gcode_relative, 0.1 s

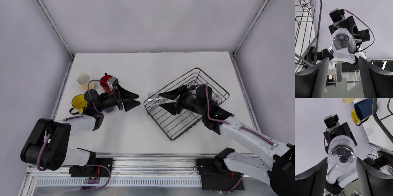R 245 -34 233, 53 79 -29, -41 -6 -91, 50. L 250 78 229, 35 -94 4, 2 5 100, 52. Camera -113 13 858, 50 3 -86, 1 -100 -3

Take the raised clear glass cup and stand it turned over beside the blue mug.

T1 G91 G1 X-0.3 Y0.0 Z-0.7 A0.0 B0.2 C-0.1 S8.6
T2 G91 G1 X0.0 Y0.0 Z0.0 A0.0 B0.0 C0.0 S52.2
